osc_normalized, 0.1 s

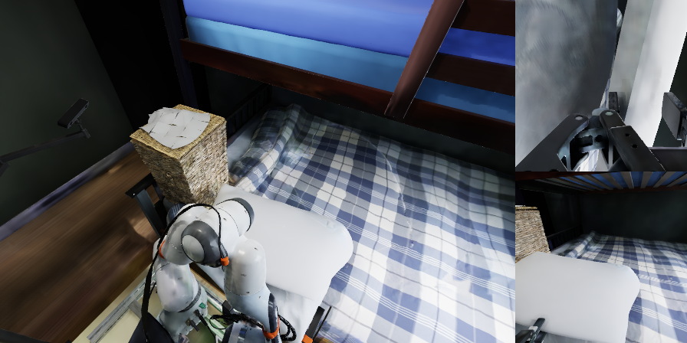R 206 -216 235, 92 36 -17, 16 6 98, 42. Camera -107 -417 1258, 58 38 -72, 56 -83 0

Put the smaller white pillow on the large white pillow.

[0.000, 0.000, 0.000, 0.000, 0.000, 0.000, 0.05]
